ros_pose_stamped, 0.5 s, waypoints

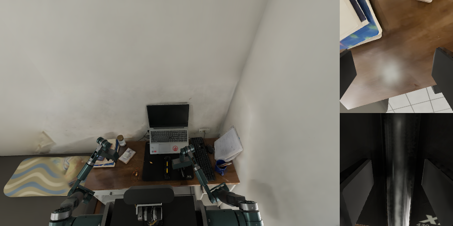R 450 -158 23, 0 1 -100, 20 -98 -1, 42. L 491 402 136, 0 0 -100, -34 -94 0, 62. Camera -105 -67 1266, 70 -1 -71, -3 -100 -2
right_pose: {position: {x: 0.4498, y: -0.1584, z: 0.0226}, orientation: {x: -0.995, y: -0.100, z: 0.000, w: 0.003}}
right_gripper: {position: 0.0424}
left_pose: {position: {x: 0.4914, y: 0.4018, z: 0.1359}, orientation: {x: 0.985, y: -0.173, z: -0.002, w: 0.001}}
left_gripper: {position: 0.0624}

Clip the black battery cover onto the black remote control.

right_pose: {position: {x: 0.4492, y: -0.1588, z: 0.0147}, orientation: {x: -0.995, y: -0.095, z: 0.001, w: 0.001}}
right_gripper: {position: 0.0416}
left_pose: {position: {x: 0.4914, y: 0.4017, z: 0.1360}, orientation: {x: 0.985, y: -0.170, z: 0.001, w: 0.000}}
left_gripper: {position: 0.0622}
